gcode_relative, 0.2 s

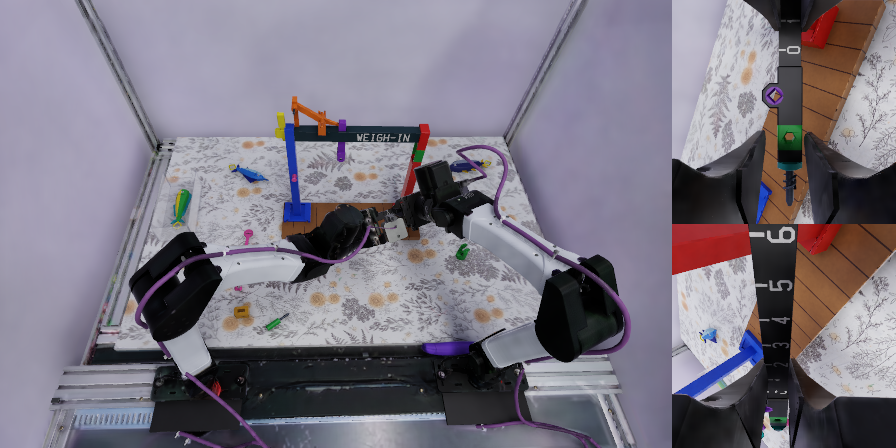R 353 -149 163, 66 8 -74, -68 -34 -65, 16. L 319 -59 159, 68 -62 -39, -68 -34 -65, 31. Camera -199 42 899, 57 -4 -82, -3 -100 2

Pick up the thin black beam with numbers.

T1 G91 G1 X0.0 Y0.0 Z0.0 A0.0 B0.0 C0.0 S0.0
T2 G91 G1 X0.0 Y0.0 Z0.0 A0.0 B0.0 C0.0 S31.1
